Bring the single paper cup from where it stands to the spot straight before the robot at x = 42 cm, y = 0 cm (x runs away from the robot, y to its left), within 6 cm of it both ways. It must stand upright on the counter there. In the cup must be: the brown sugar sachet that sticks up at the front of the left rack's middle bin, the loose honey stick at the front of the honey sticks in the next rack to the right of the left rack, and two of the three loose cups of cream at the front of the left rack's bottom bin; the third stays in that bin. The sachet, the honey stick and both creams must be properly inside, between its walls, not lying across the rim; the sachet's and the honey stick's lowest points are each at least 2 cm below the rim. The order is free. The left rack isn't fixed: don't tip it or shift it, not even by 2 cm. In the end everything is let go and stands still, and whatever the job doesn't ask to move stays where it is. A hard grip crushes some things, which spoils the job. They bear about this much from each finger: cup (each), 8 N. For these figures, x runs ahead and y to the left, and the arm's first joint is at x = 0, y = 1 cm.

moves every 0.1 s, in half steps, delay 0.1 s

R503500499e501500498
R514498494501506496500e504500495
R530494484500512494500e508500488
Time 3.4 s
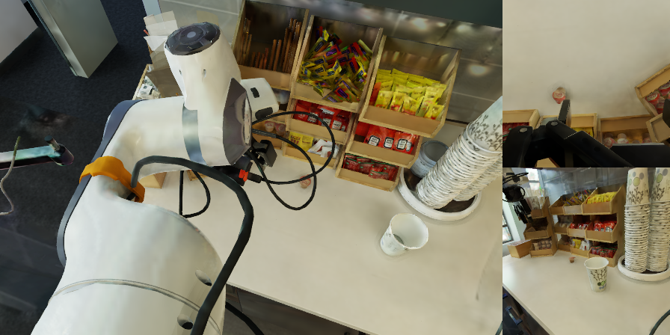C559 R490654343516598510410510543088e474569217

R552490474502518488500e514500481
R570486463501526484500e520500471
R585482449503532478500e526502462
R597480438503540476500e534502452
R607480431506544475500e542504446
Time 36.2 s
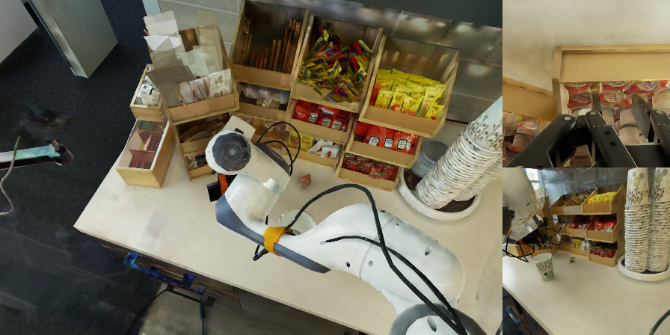C559 R470697376484583553404500471036e550621250

R497500503
hold
hold
hold
hold
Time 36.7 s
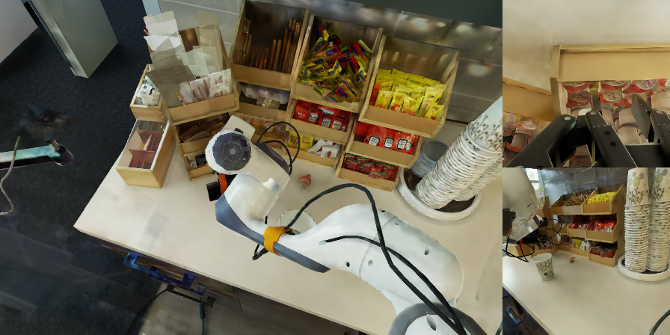C559 R470697377483583553404499471036e550622251

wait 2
R496508505506500500500
R492518512510500501500
R488524517514500502500
R485526521515502507500
R485522521514502509500
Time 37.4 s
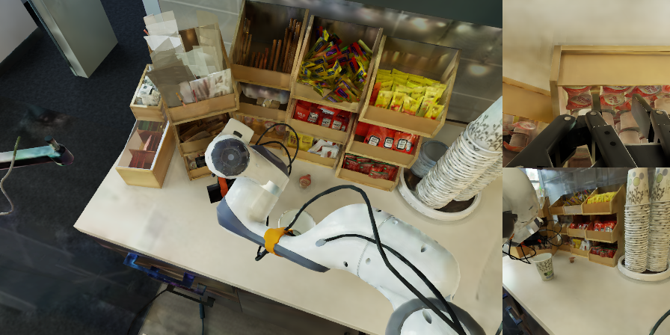C559 R469700378484581556405502470036e550623252

R486516519512502508500
R488510517510502507500
R489508515508502507500
R489508515506502506500
R491508514505504506500
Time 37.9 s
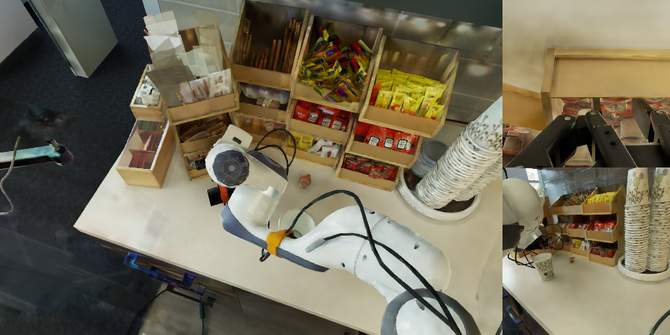C559 R468704380482578560405502469036e551627254

R492504512505504506500
R493498508505504506500
R496496507505502506500
R496494505503502505500
R497494503503502505500
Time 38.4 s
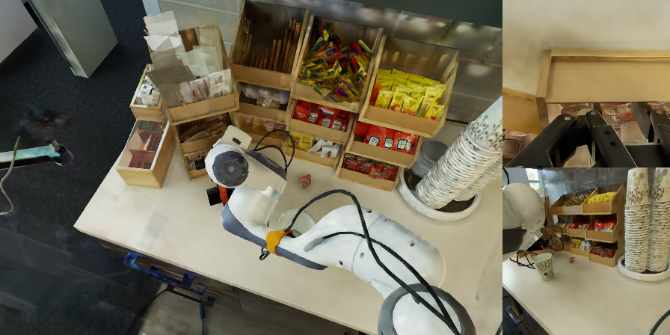C559 R467706382482578560405501470036e551629256

R497494503
R497496501
hold
hold
hold
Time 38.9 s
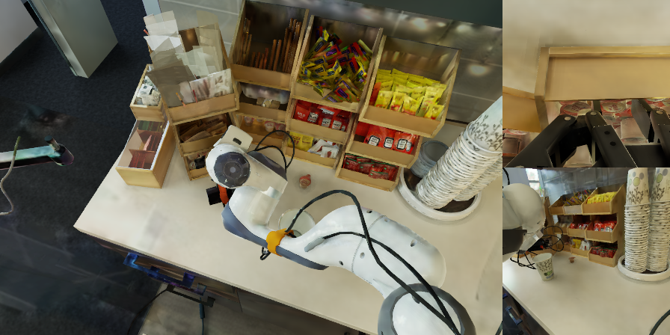C559 R467705382481577561405500470036e551629256

hold
hold
R500504500
R500510500497500497500
R500514500
R501516503493500496500
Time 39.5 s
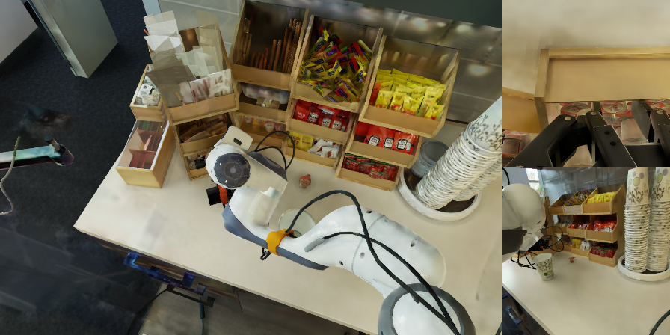C559 R467706382481577561404499471036e551629256

R501512503495500496500
R502508501494500498500
R501506498
R501506498
R501506498
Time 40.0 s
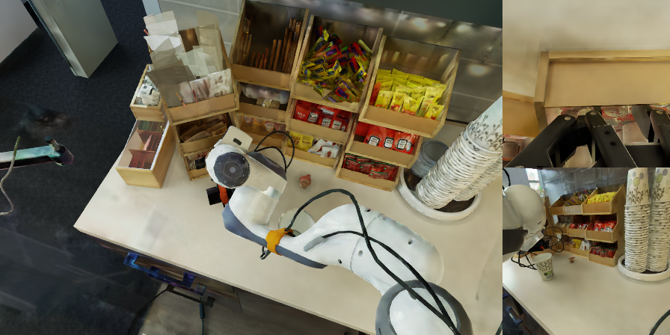C559 R467707383481577560404500471036e550629257

R501506498
R501504498
R501504498
R503504497
R503502499
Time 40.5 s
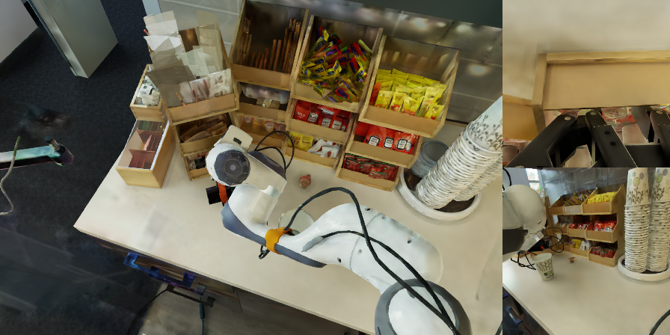C559 R467707382481578559404498471036e550629257

hold
hold
hold
R503500499499500497494
R504502501497500497494
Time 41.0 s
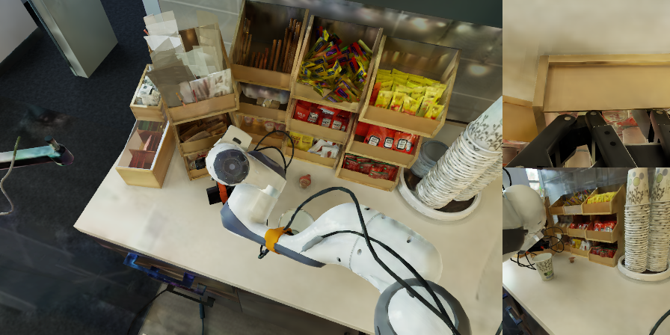C559 R467708382481579558404499470035e550629257

R504506501
R504508499496502499500
R503506499
R503506499
R503504499
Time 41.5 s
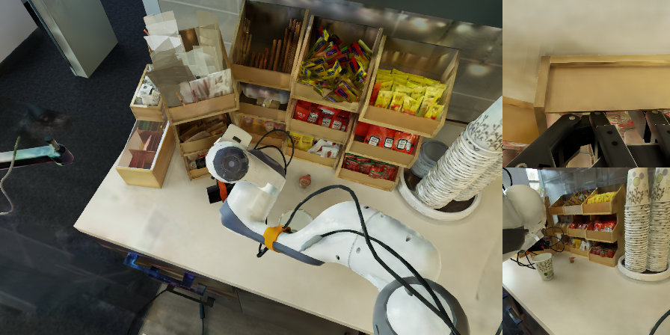C559 R467708383482580557404500470030e550629258

R503504497
R503504497
R503504497
R503504497
R503504497
R503504497
R503504497
R503504497
R503504497
R503504497
R503504497
R503504497
R503504497
R503504497498500499495
R503502497496500499495
R501502496
R499502497
R499502497
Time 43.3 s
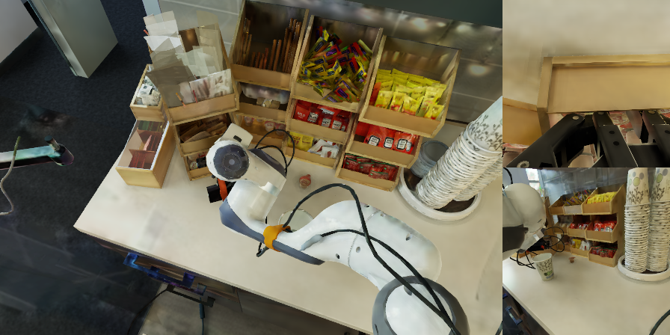C559 R468708383482581556404499472025e549629258

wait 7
R499496497503498499500
R499490497506498500500
R499480497512498502500
R499468496520498504500
R500454492525498508500
R499444489528500511500
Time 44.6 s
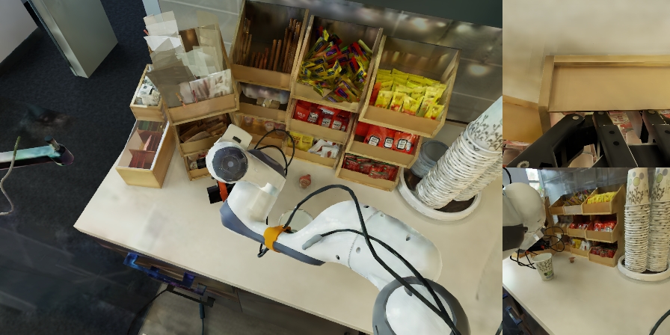C559 R468708382483580558404501471025e550628257

R497442489526500512500
R492440491524498512500
R489448496520498510500
R487456500515498511500
R484460503513498510500
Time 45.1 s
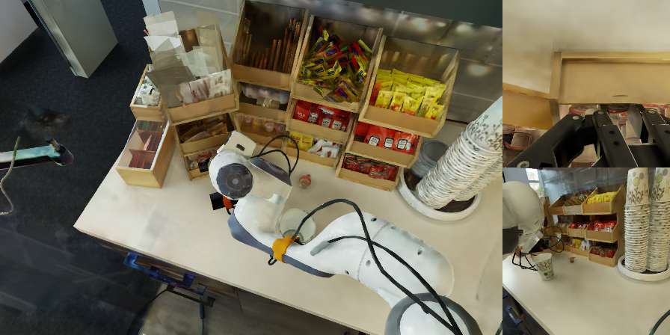C559 R470705380483574565404502472025e552628252

R486462506512498510500
R486462506512498510500
R486462506512498510500
R488468505510498507500
R493480502506498506500
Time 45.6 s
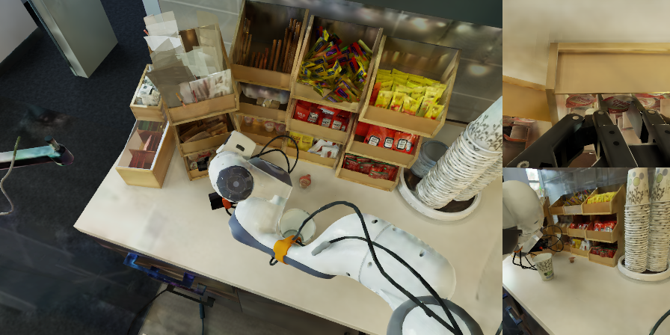C559 R469702380481572567404501471025e552628251

R496490501
hold
hold
hold
hold
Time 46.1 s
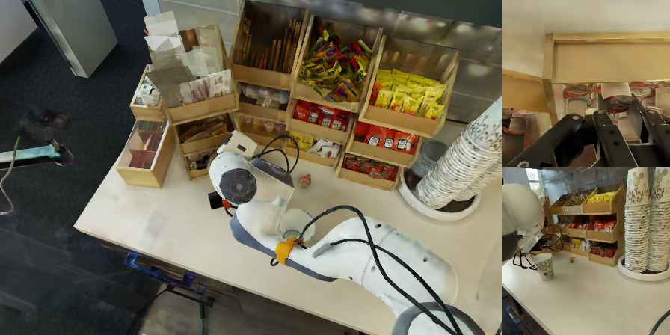C559 R468699380479570569404499471025e553630250

hold
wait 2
R502492501506500500500
R503484497512500502500
R507466485518500503500
R510452469520502508500
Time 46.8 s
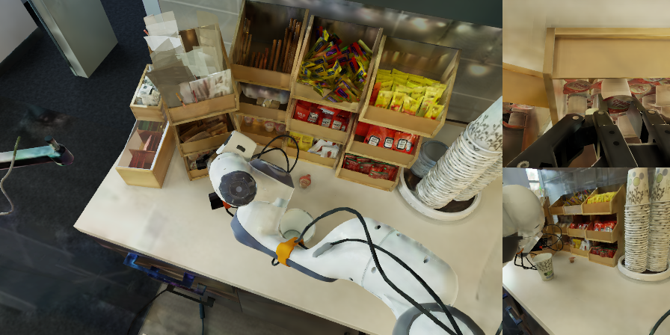C559 R468698381479567571405501470025e554630249

R517450445506502506500
R524454422491504503500
R519468431485504500500
R529474425476504495500
R539480422469508490500
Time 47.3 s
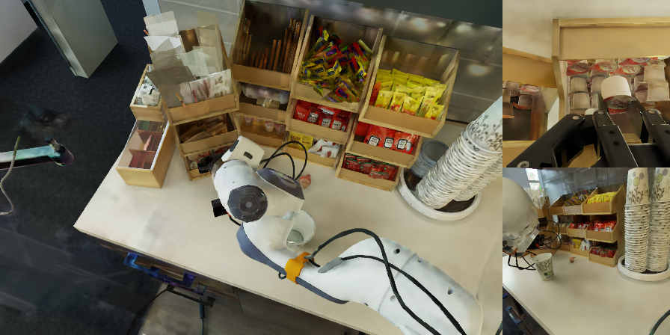C559 R471689373476564573404498471025e557628238

R545482424468508488500
R558484420465512485500
R566488416463516484500
R565490418463516484500
R568488416462518486500
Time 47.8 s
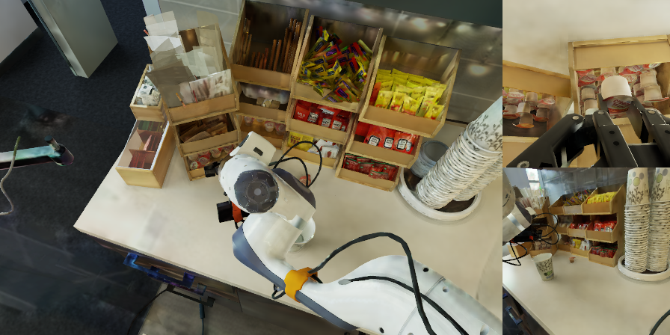C559 R479682361481576562403495476025e554615225

R566488416460518488500
R563488419461516490500
R563484419461516490500
R563482419463516491500
R560480422464514493500
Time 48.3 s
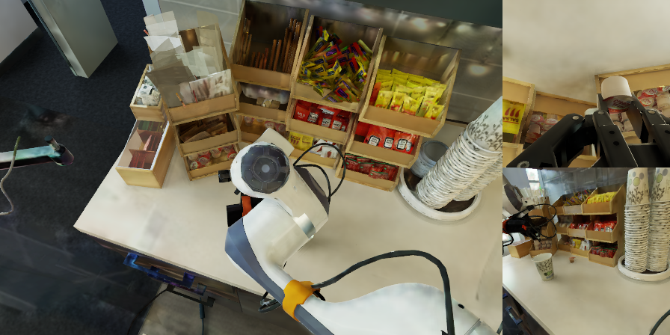C559 R491677348491588546401497487025e550608213

R560480420464514493500
R562480421464514495500
R564478423466516496500
R566488424471514497500
R566496424477514499500
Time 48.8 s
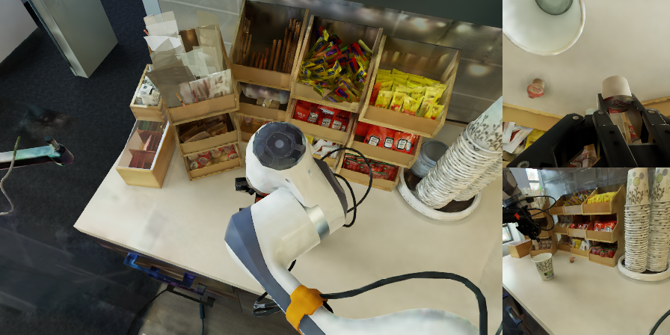C559 R502673335499596529400500498025e547606204

R561506427480512502500
R544508438484510503500
R532512443488506505500
R522512448491506503500
R517514453492504504500
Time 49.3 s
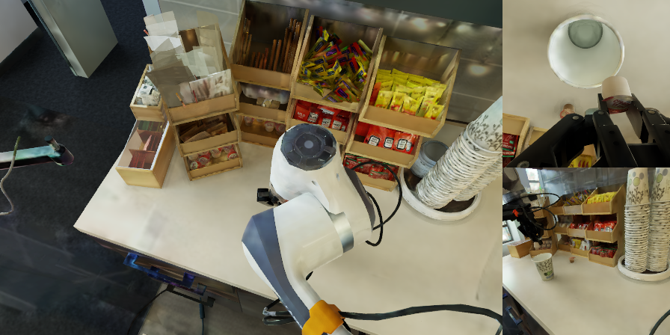C559 R513674326502598521400501505025e546607196

R516512457493504502500
R514510462493502502500
R510508468493502502500
R506506475
R505506476
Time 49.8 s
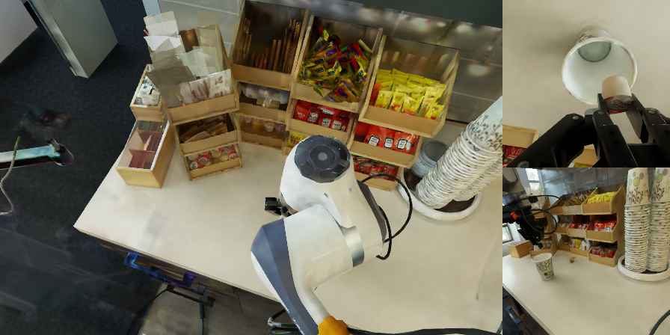C559 R517676321502598520400500508025e545609191

R506506475
R509508471496502501500
R510508474
R507506477
R503504482
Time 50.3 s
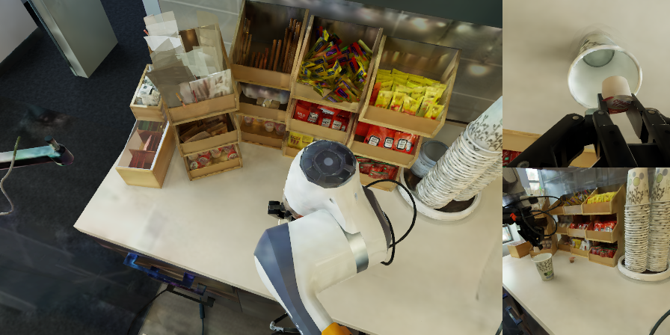C559 R518676319502598519400500509025e545610189

R500502485
R500502485
R500502487
R500502492
R499500496
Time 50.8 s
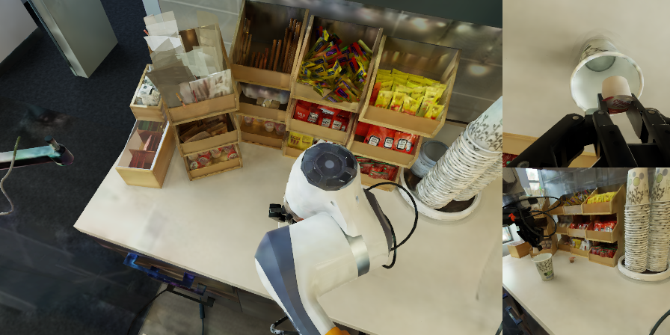C559 R519677317502598518400500509025e545611188

hold
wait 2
R499514502
R501528504
R504552508
R508566513
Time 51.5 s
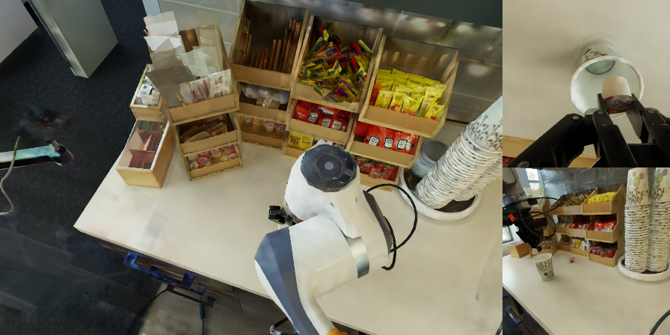C559 R519678316502599517400500509025e545611188

R506570521
R501550523
R498542527
R497536529
R497536529
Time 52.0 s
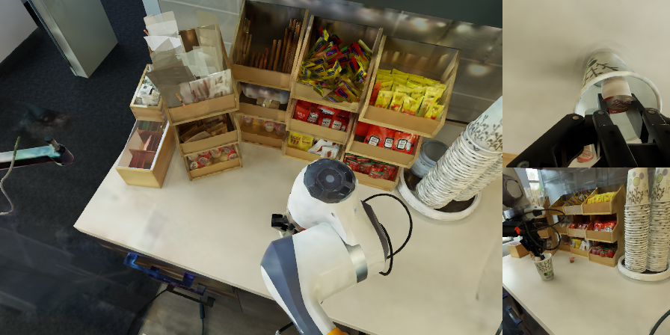C559 R520687316501599516400500508025e546613189

R498536527
R497528524
R497526524
R499526525
R499528525
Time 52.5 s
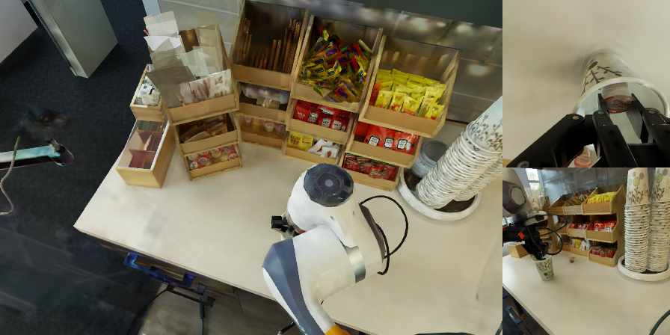C559 R520692317500599516400499507025e547614190

R499530525
R497524522
R497518522503506499500
R498512520503506497500
R500510521503506497500
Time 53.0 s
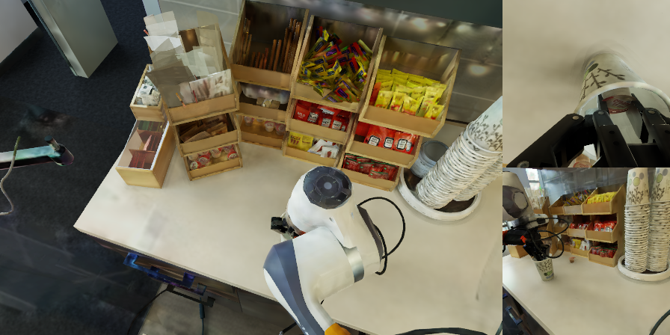C559 R520694317500599516400499507025e548615191

R500510521503504497500
R500510521503504497500
R499508516
R501506511
R504502508
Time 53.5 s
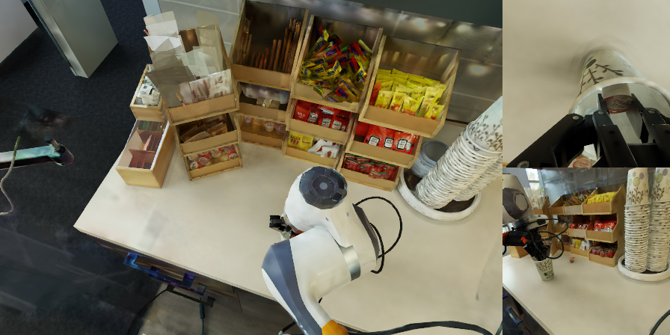C559 R519695319501598517400499508025e548613192

R505500504
R505498504
R504498501
hold
hold
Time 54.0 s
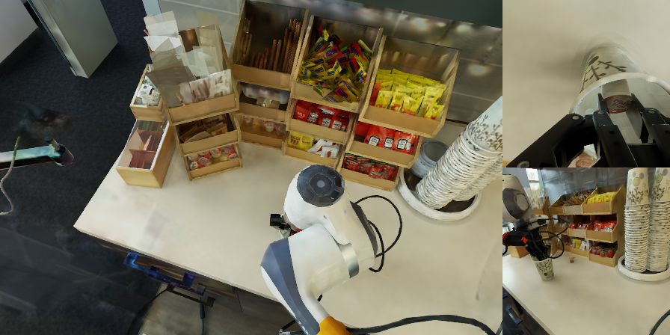C559 R520696320502598517400501509025e548612194

hold
hold
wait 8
R499500497499500502507
R499500497498500499507
hold
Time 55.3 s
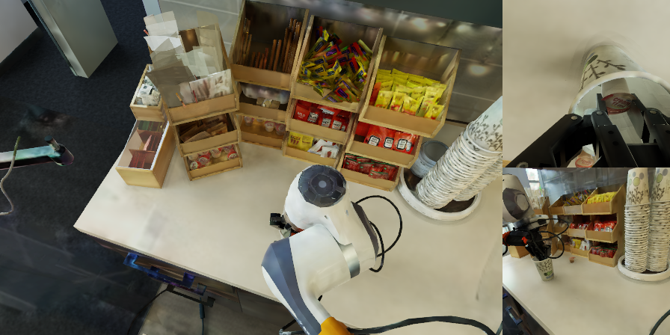C559 R520695320501598518400500509029e548612193

hold
hold
hold
R501500496
hold
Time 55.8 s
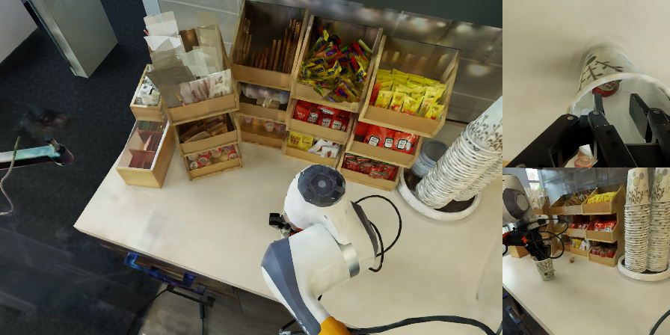C559 R520696320501598518400500509032e548612194

hold
hold
R501482496
R500464494
R500420487
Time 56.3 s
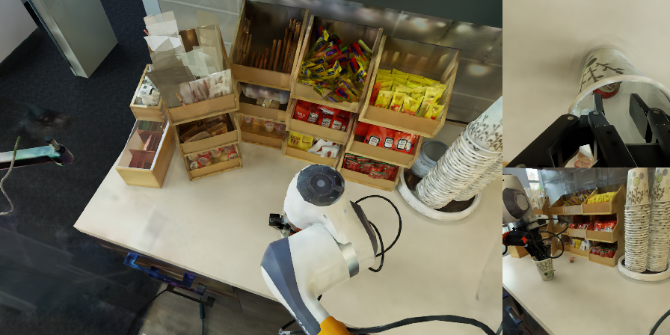C559 R520695320502599517400501508032e548612193

R500384479
R479378502506494502505
R457388524511486504505
R438430546513482504500
R430464558511480504500
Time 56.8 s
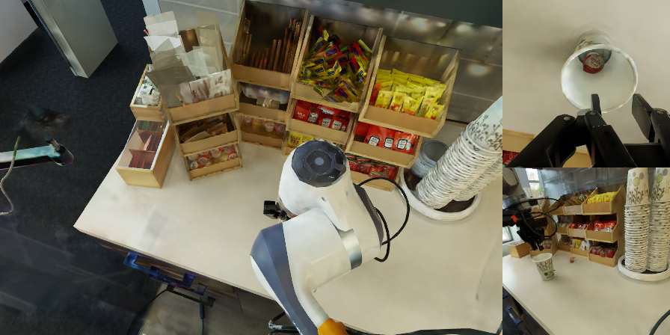C559 R516677321502598520400501505037e546611193

R424486569511478504500
R444492558510484503500
R452502567511486504500
R458508575514488502500
R452514586516488501500
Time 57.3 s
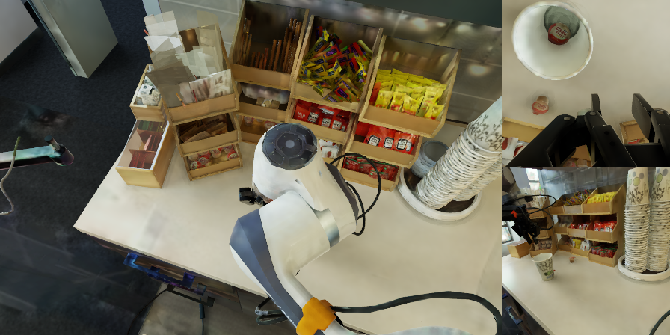C559 R503674329497597524400499493037e550611202

R463512570513490500500
R465518573513492498500
R465520579515494498500
R459526590517492499500
R469522572513496500500
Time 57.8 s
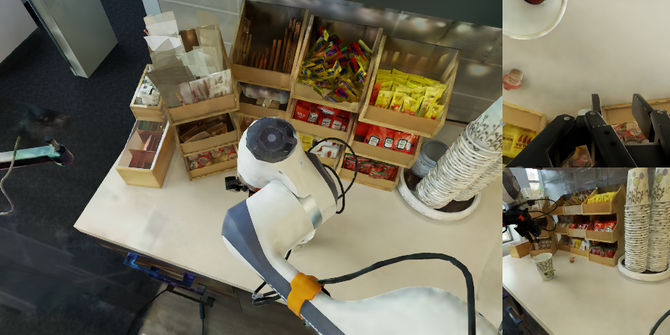C559 R494677341494595530401499484037e552611213

R466522575515496500500
R464522581515496500500
R459526590516494501500
R467520572514496502500
R467518572514496502500
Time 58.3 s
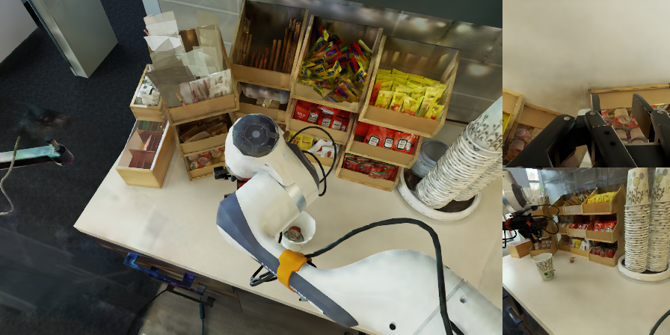C559 R486682352490593535403499477037e552611225

R473516567515498500500
R475516566515498500500
R475514559513498500500
R479512554512498502500
R486506544510500501500
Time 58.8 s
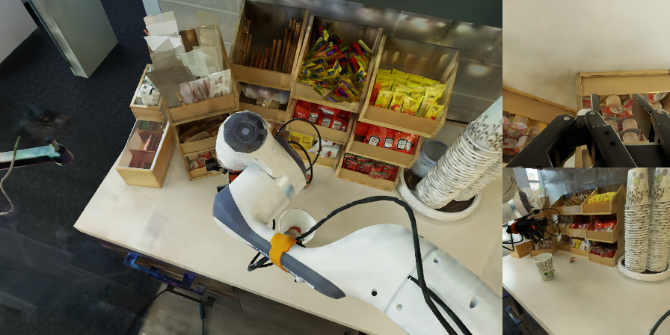C559 R480686361488591539404499473037e551613235

R490504539510502501500
R492502533508502500500
R492502533508502500500
R492504531508502500500
R492504533510502501500
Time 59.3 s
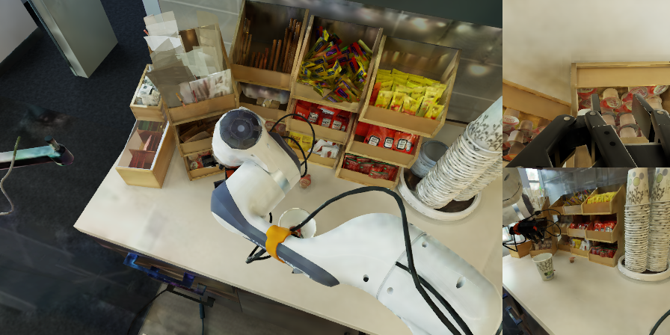C559 R477687366487590541404499471037e550614240

R492504531510502501500
R494502525508502500500
R498500520508502502500
R499498516506504502500
R502496515506504502500
